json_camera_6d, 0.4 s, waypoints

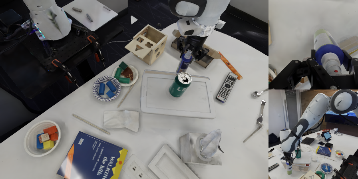R 251 -149 696, 1 46 89, 77 56 -30, 50. Camera 728, 1 -45 -89
{"arm": {"position": [0.251, -0.149, 0.696], "rotation": [0.640, -0.686, 0.347, 0.769, 0.565, -0.301], "gripper": 0.050}}

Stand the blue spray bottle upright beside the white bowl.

{"arm": {"position": [0.240, -0.154, 0.690], "rotation": [0.639, -0.681, 0.358, 0.769, 0.575, -0.279], "gripper": 0.011}}
